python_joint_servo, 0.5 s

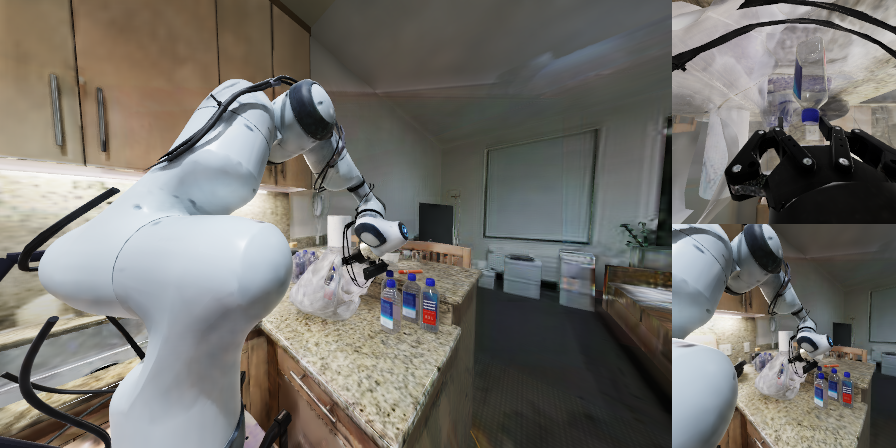R joints 26 29 -26 -112 87 112 -133, 633 218 187, 17 84 -51, -98 19 -1, 60. Camera -61 -263 422, 80 59 -6, 60 -80 -1
arm.servo_j([0.461, 0.511, -0.457, -1.952, 1.522, 1.953, -2.317])
arm.gripper.move(0.060)

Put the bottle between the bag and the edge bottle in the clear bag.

arm.servo_j([0.315, 0.279, -0.600, -2.060, 1.252, 1.756, -2.274])
arm.gripper.move(0.061)
